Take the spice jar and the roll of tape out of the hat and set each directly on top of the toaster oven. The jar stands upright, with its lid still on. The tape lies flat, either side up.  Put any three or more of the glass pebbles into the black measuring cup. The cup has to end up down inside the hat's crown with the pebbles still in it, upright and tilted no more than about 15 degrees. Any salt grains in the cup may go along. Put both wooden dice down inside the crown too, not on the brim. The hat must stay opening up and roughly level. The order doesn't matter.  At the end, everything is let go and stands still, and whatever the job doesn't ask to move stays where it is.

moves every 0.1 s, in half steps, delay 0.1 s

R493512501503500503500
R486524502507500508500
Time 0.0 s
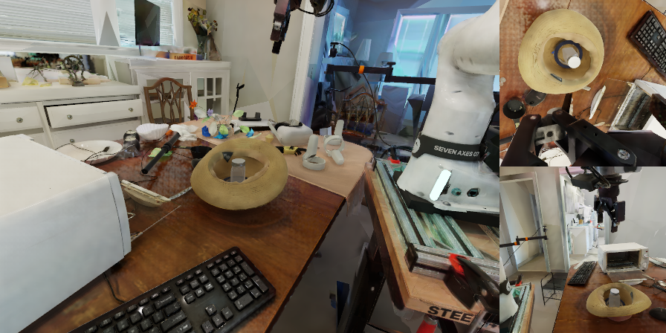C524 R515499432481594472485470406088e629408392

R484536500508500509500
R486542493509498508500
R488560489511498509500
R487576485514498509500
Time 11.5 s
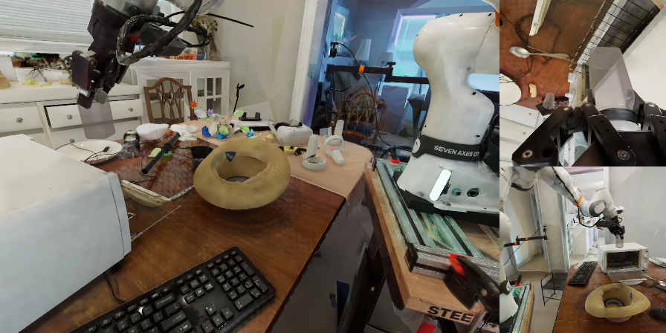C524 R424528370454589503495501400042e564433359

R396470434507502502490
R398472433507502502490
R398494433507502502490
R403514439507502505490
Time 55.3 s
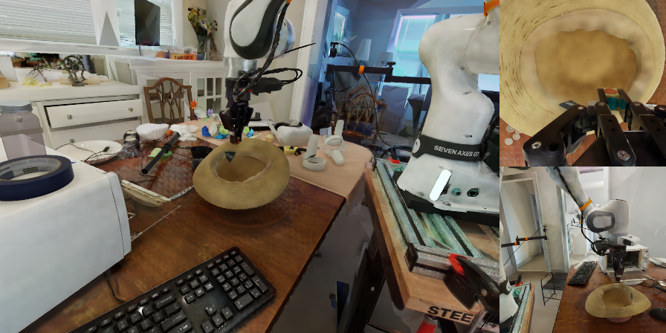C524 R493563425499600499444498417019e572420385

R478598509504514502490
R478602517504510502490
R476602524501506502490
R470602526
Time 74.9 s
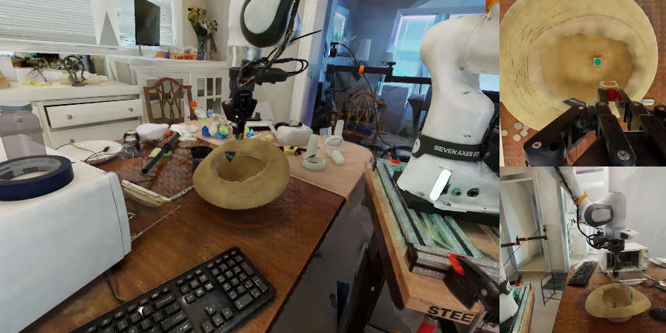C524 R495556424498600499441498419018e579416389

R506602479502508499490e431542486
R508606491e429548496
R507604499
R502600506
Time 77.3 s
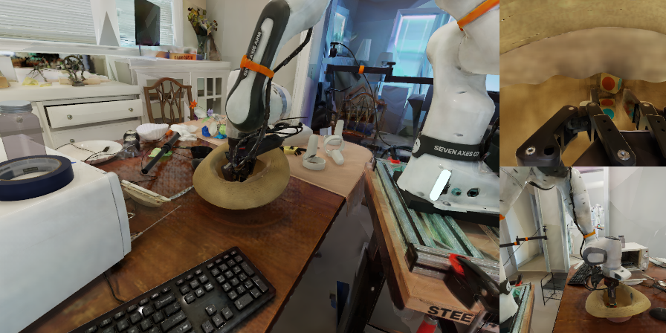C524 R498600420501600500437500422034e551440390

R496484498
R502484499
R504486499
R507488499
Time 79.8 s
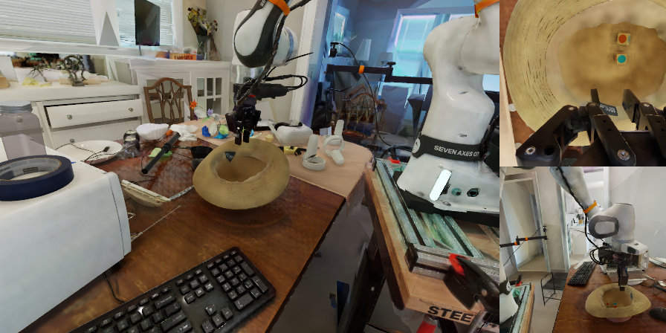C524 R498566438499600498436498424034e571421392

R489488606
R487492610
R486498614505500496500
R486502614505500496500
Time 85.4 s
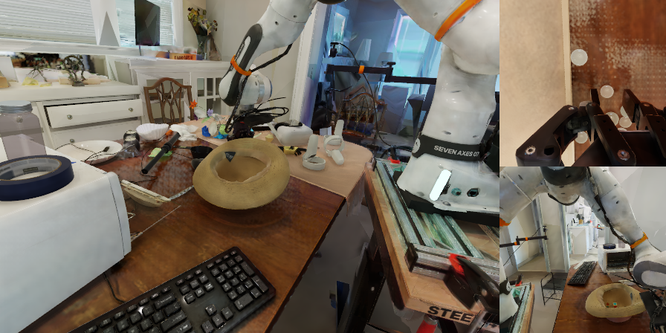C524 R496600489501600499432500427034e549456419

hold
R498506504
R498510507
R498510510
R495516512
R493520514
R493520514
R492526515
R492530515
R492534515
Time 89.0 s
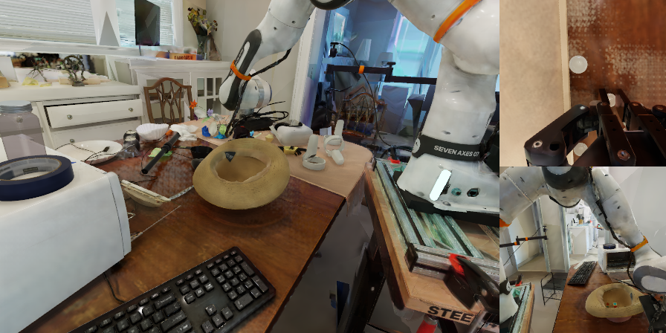C524 R497604488501600498432499427016e548459420

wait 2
R506490498499500498490
R510476494496500495490
R490450495497506497490
R466422498500512500490
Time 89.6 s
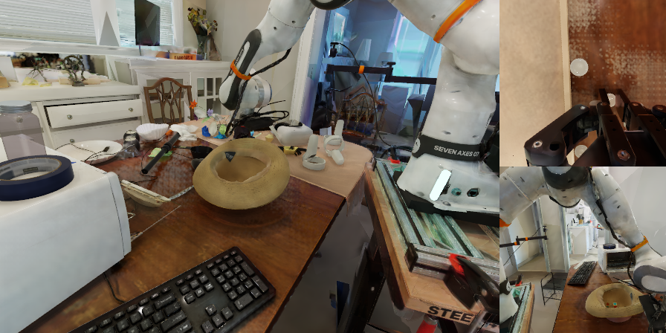C524 R498603488503600497431499427016e548459420

R436420500503520500490
R416428499504528502490
R406444503503532500490
R403460505504534499490
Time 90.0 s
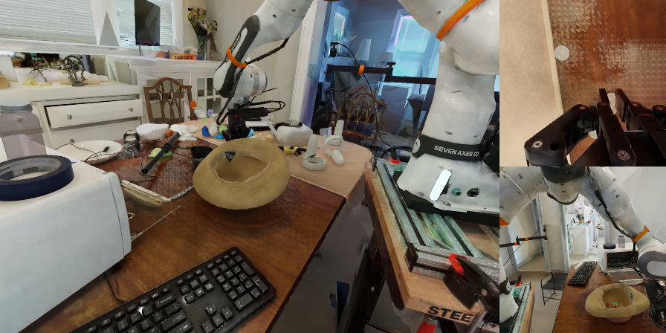C524 R490593487501600496425499434016e548455416

R403468511504534499490
R402476519506534498490
R401486523509534498490
R396496527509534498490
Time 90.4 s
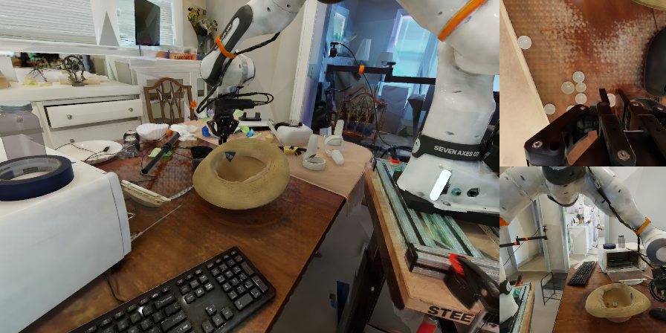C524 R477586485499600496415497447016e546457414

R398502529510532499490
R410530528510528499490
R429552528509522498490
R443568526507518499490
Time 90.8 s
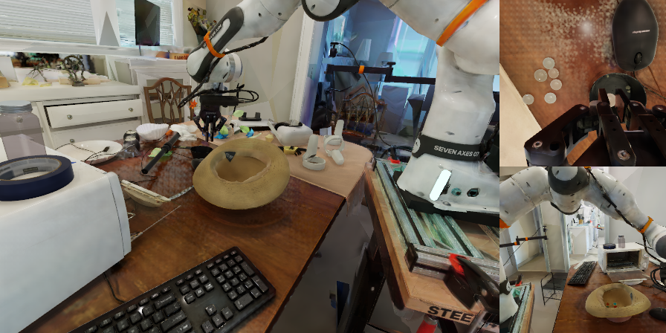C524 R464584486498600498409497460016e543465414

R454568527506514500490
R466552525506510500490
R473542524503508500490
R479534521501506502490
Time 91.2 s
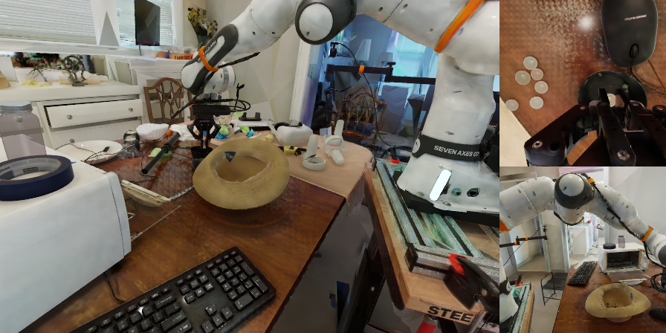C524 R459592487499600500407499464016e541474416

R483530517
R486530515
R486530512
R486526512
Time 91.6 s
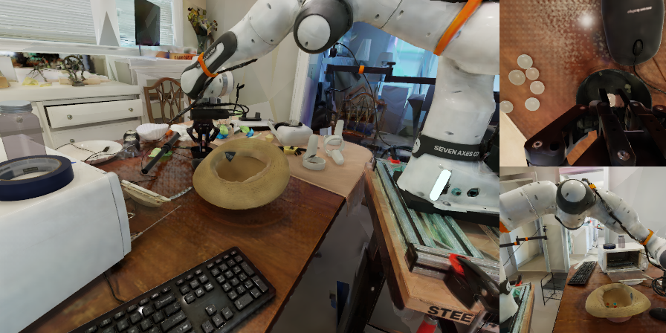C524 R459596488499600501406500465016e541478417

R491520508498504501490
R495514504497504500490
R495510504
R494508505497506500514
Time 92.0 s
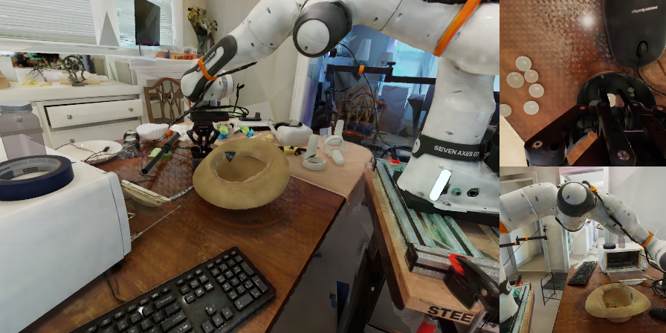C524 R459598487500600501407500464016e541480417

R492508507498506501513
R491506508498504501513
R491508508498504501505
R491508508
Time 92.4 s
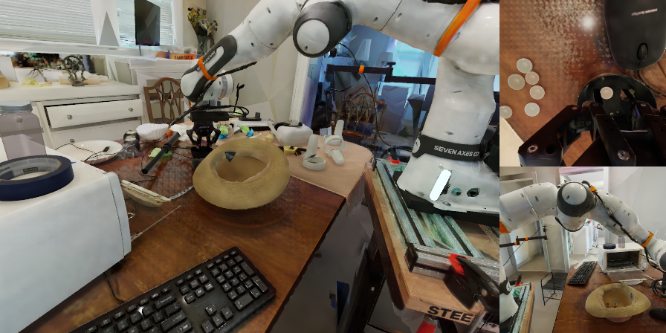C524 R459598487501600500406501465029e541480417

R492508509
R494506508
R497504505
hold
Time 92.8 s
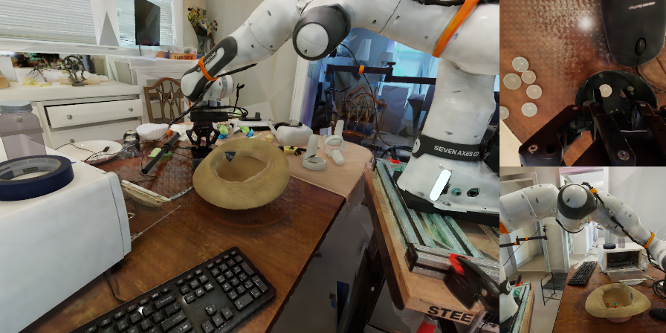C524 R458599488500600499406499467028e542482419

hold
hold
hold
hold
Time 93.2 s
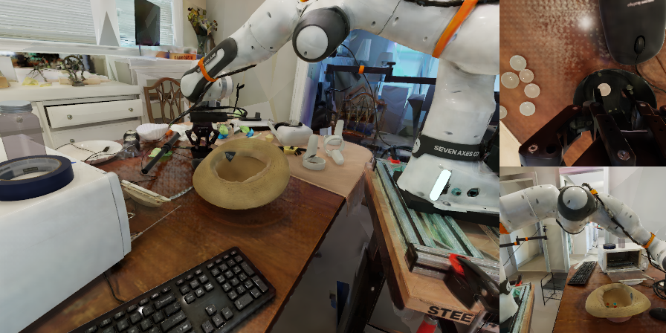C524 R458599488500600499406500466028e542483419

hold
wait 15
R506484495500500497500
R512472492499500496500
R525448507500514497500
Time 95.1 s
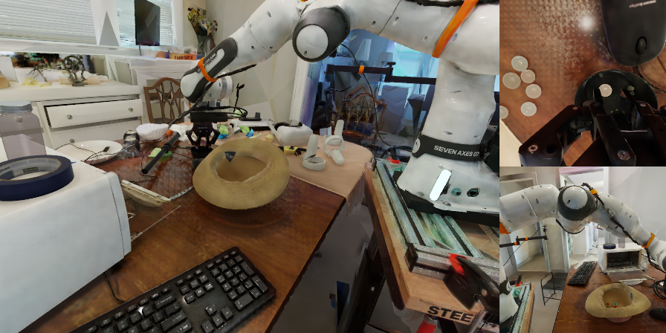C524 R458598488500600499406500466028e542482419

R537428524500526500500
R551440537501538502500
R563460541500546503500
R570484540498550504506
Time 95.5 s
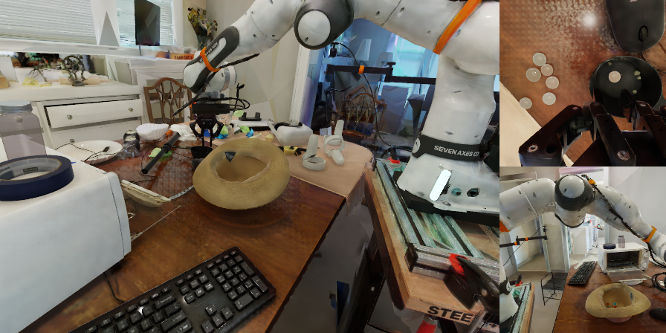C524 R463590492502600501403502478028e542475418

R568500538498552504506
R561510542501552507505
R554512546502550509500
R536526538502540509500
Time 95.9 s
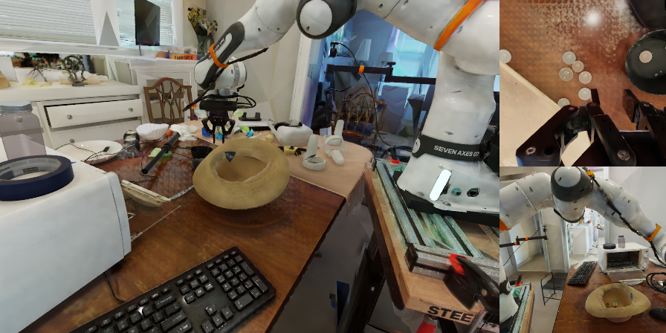C524 R475590498503600500400503502034e543470419

R519536528502528509500
R506542522502520509500
R496544517504514507500
R490544516504510507500
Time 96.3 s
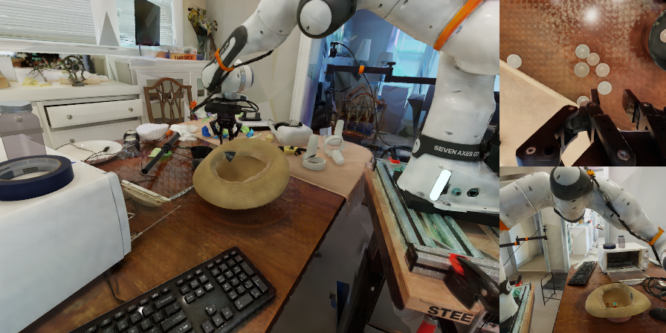C524 R481593502502600500401502517034e544470419

R488542516504508507500
R486538518502508509500
R485534519502508509500
R482528519502506509500
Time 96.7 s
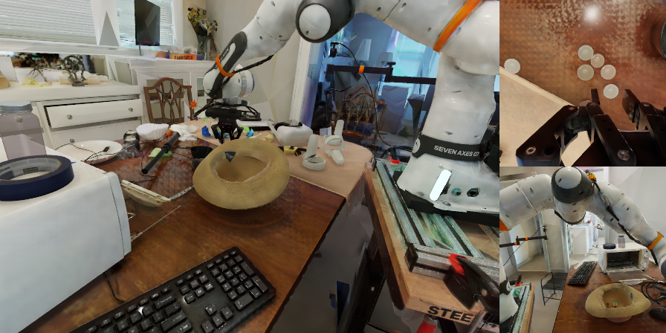C524 R482597502502600500402502520034e544472420

R486522515501504507500
R487518509500502506500
R485516508
R484516509
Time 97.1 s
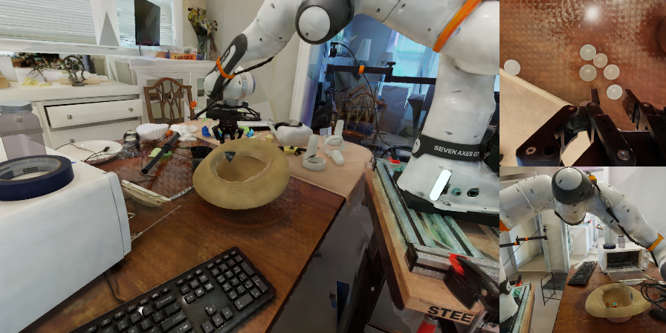C524 R483599502502600500402502521034e544473420

R485516510
R485516510
R485514510
R485514510
R485514510
R484510512
R487508509
R490504506
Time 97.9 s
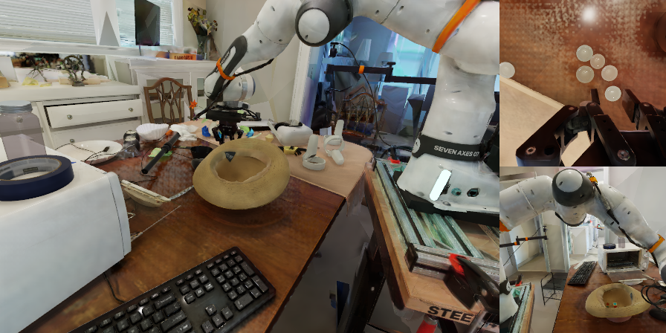C524 R482600503501600500403501522034e544474421

R494500502
hold
hold
hold
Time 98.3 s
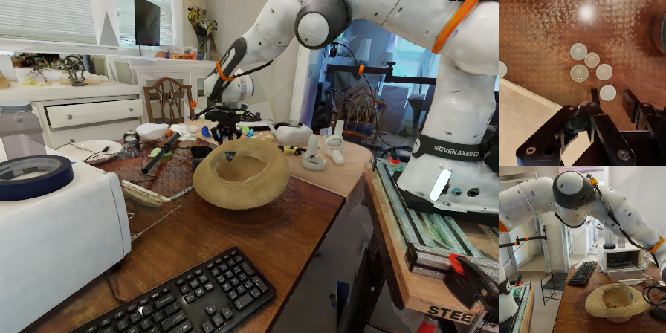C524 R481601503500600500402500522034e544475422

R504498499
R504498499
R504498499
R504498499
R504498499
R504498499
R504498499
R504498499
R504498499
R504498499
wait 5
R496502501
R493506504
R493508504
R490512506
R487516509
R487518509
R487522509
R488526508
R488530508
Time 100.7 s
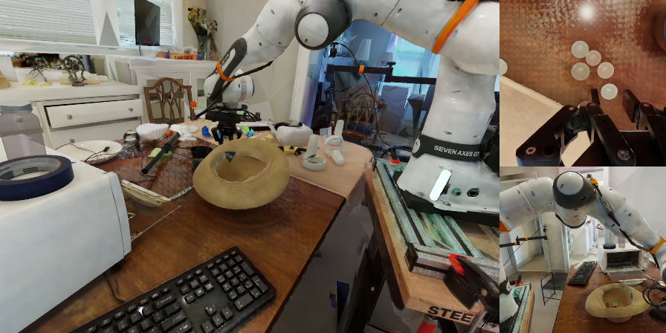C524 R481601504500600500402500522034e544476422

R487534506
R485534508
R484534506
R483534507
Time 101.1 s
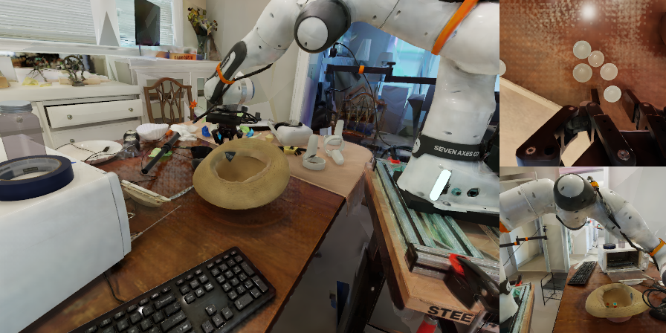C524 R482603504501600500402501521034e544477422

R483534507
R483536507
R500500500500500500500
R500500500
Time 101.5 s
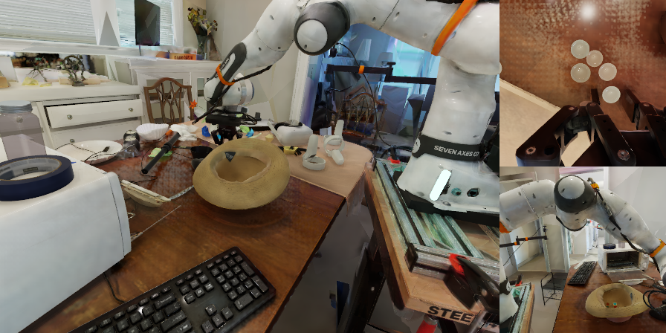C524 R481604504500600500402500521034e544478423

hold
hold
R500500500500500500466
R500500500500500500466
R502500499500500500469
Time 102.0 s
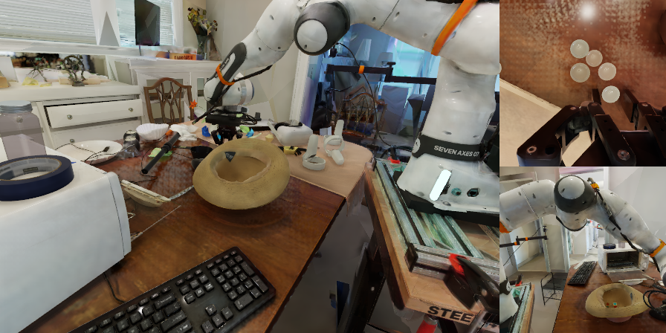C524 R481604504500600500402500521027e544478423

R502502499500500500478
R502502499500500500481
R502502499500500500481
R502502499500500500481
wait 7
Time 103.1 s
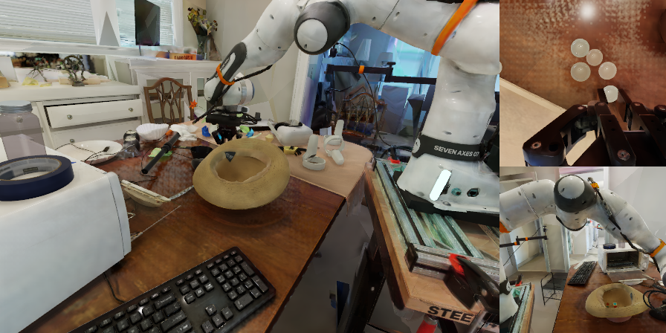C524 R481604504500600500402500521019e544478422

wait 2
R505490493497500497490
R509476489496500495490
R494438481496492495490
R476400476496482495490
R452396467497472497490
R437404462499464498490
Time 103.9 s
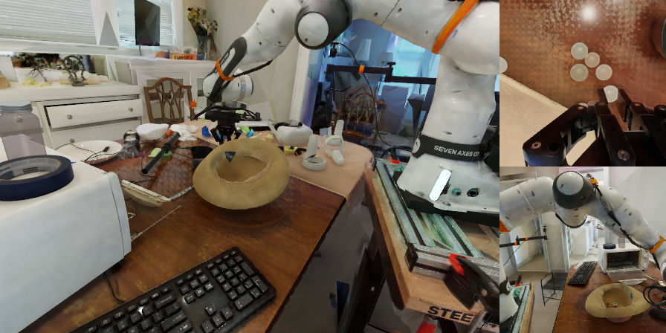C524 R479598502500600500401500516019e544475421

R433430458499458498490
R432452456500454497490
R423468461500454497490
R418478468502454499490
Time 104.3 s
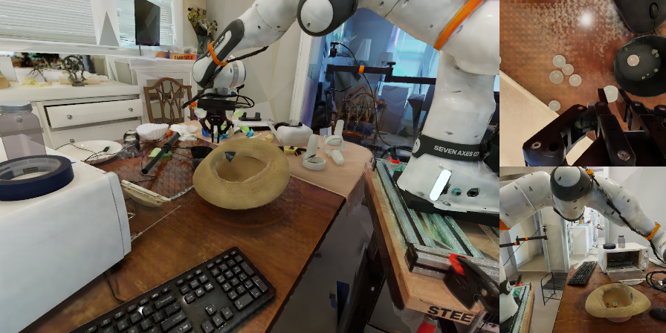C524 R469588495499600499400499495019e543470418

R423506480503462500490
R437532492504468499490
R452554500504476499490
R461560507504480499490
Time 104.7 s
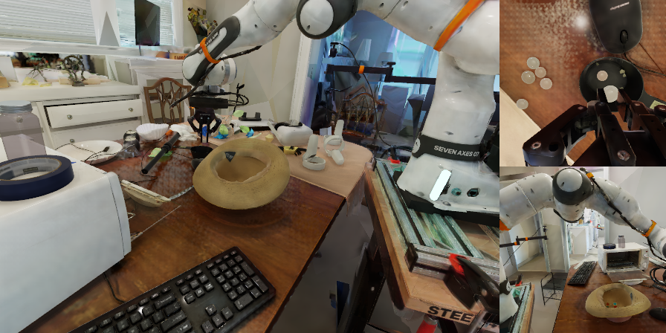C524 R459587489498600499403497477019e543472417

R471546512504488499490
R477536520504492499490
R480530520504496499490
R485526519
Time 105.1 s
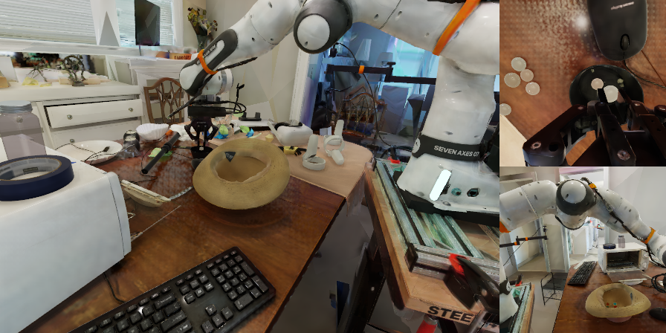C524 R456594488498600500404498471019e542479418

R486526518
R486526515
R488522513
R492516509502498496490
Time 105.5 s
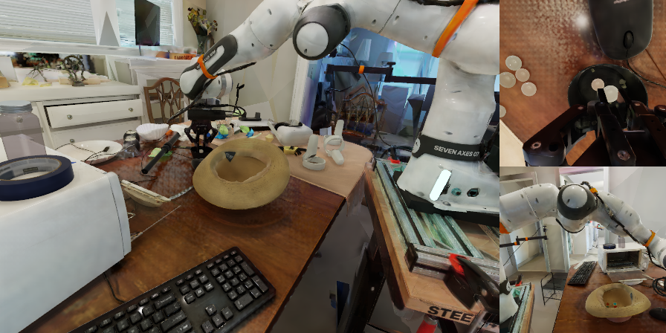C524 R456597489498600500404498471019e542482419

R498510507
R498506507500500494514
R497504505500500494509
R497504505500500494509
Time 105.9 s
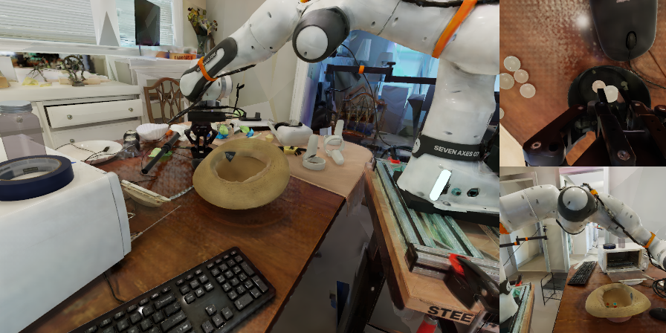C524 R456598488498600500405498470022e542483420

R495504507
R497504508
R497504508
R492502509
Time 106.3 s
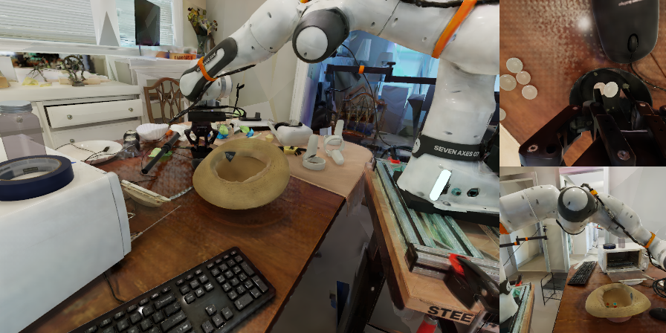C524 R457599488500600499405500470028e542484420

R487496509
R481490506
R481486503
R489488502
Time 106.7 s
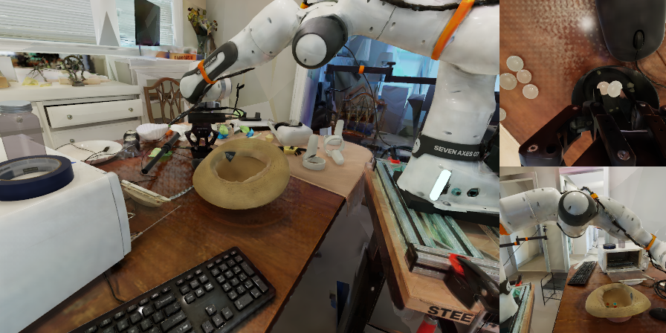C524 R457600489501600499405501470028e542487421

R496494501
hold
R504502499
R503502497
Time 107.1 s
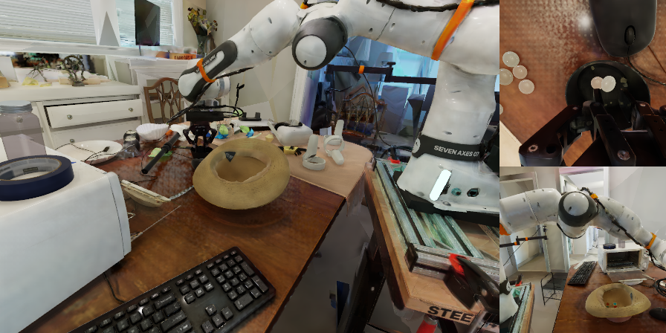C524 R455598490501600500405500470028e542487421

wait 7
R507486496
R513470494497500497500
R524446497496490498500
R534426499496480498500
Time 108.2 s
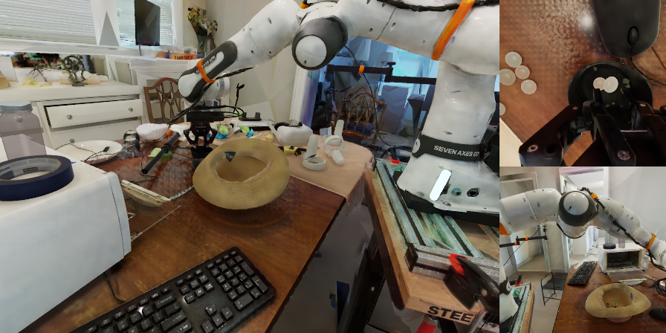C524 R456598490501600501405502470028e542486420

R551426506496466501500
R565434507496456501500
R575448506496450501512
R579460505497446503512
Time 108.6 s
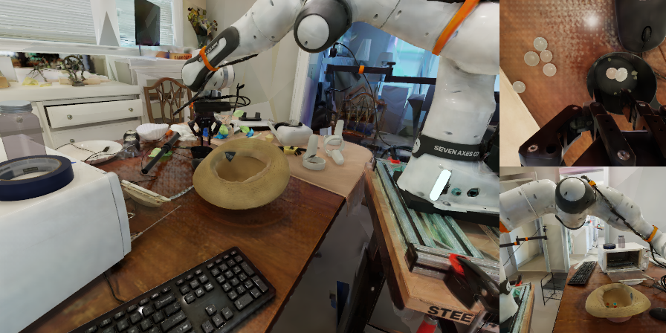C524 R462589493502600501410502457029e543477420

R575472503498446504510
R569478500498444507500
R564502503498444507500
R559522504499446508500
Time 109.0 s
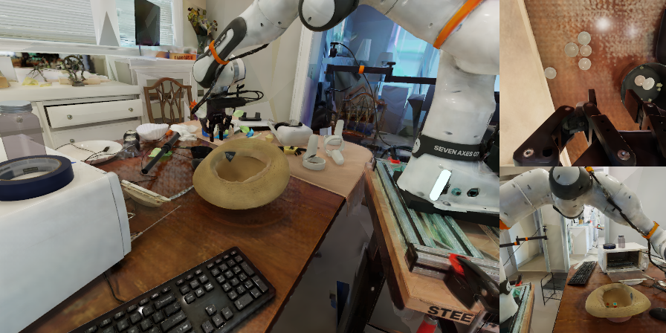C524 R472587497502600502422503437040e545467419

R541520501498460507500
R524530497498472507500
R508532493498482507500
R499532493498486507500
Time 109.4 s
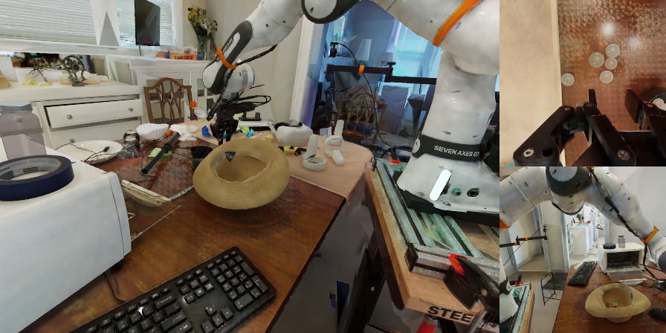C524 R479592498501600502434502425040e546465421

R495534497500488506500
R493534501500490506500
R491530505500490506500
R490528506500492506500
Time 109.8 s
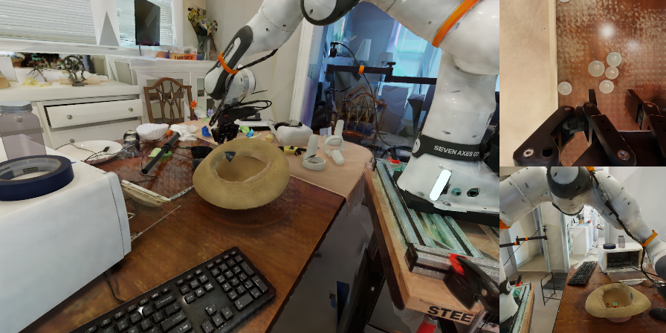C524 R481597496501600501436501423040e546466422

R489524509501492507500
R485518510501492507500
R488512505500492506500
R493506501497492503500
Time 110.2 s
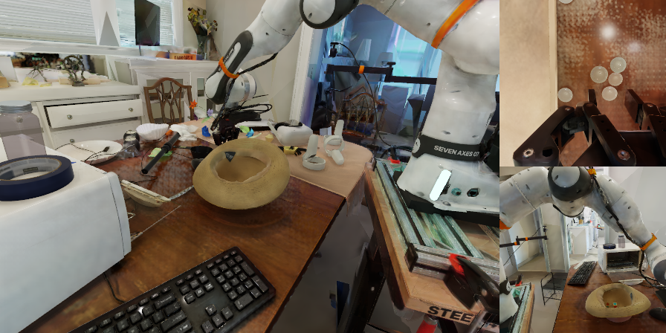C524 R482600496501600501436502423040e546467422

R491504502497494503500
R490502504497494503500
R490502504497494503500
R490502504497494503500
R490502504497494503500
R490502504497494503500
R490502504497494503500
R493502504
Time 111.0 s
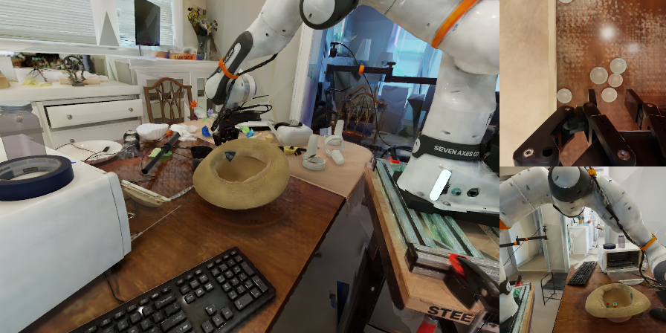C524 R481600496501600500437501422040e546468423

R494502502
hold
hold
hold
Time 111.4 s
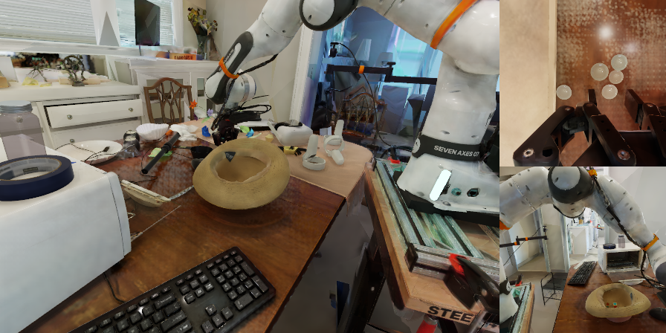C524 R481600497500600499439500421040e546469424

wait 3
R498504501
R498508504
R498508504
R497512505
R495514507
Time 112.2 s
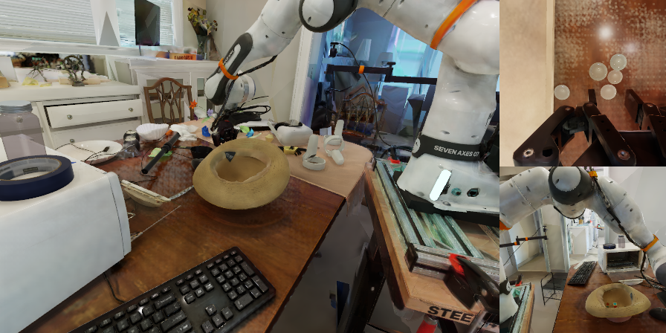C524 R480601497500600499439500421040e546470424

R497516505
R497518505
R498518504
R498518504
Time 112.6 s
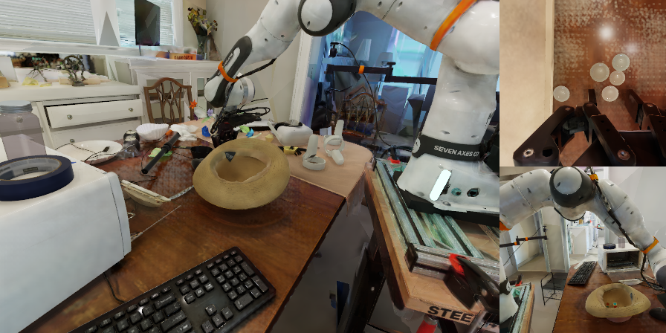C524 R480603497501600500439500420040e546471424

R497518503
R497520503
R497524503
R498530501
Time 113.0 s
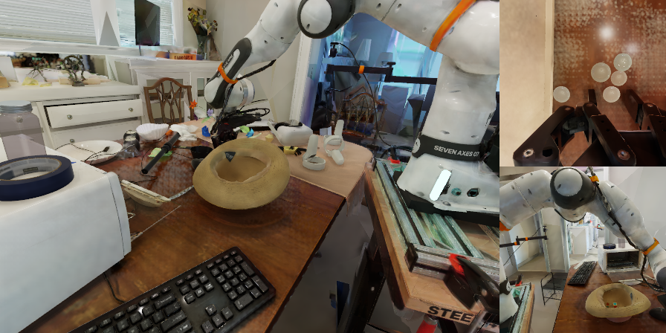C524 R480604497501600500439500420040e546472425

R500500500500500500500
hold
hold
hold
R500500500500500500460
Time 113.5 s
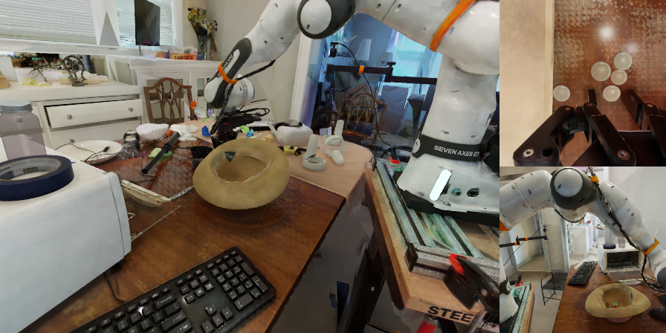C524 R480604497501600500440500420040e546473425

R500500500500500500460
R502500499500500500463
R504502499500500500472
R504504499500500500481
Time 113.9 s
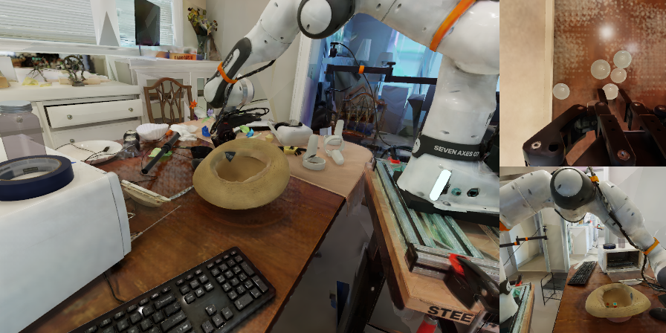C524 R479604498501600500440500420019e546472425

R503504497500500500482
R503504497500500500482
R503504497
R503504497
R503504497
R503504497
R503504497
R503504497
R503504497
R503504497
R503504497
R503504497
R503504497
R503504497
R509490495497500497490
R513478491496500495490
R508446488
R502416487
R466390482499492498490
R435372475501484502490
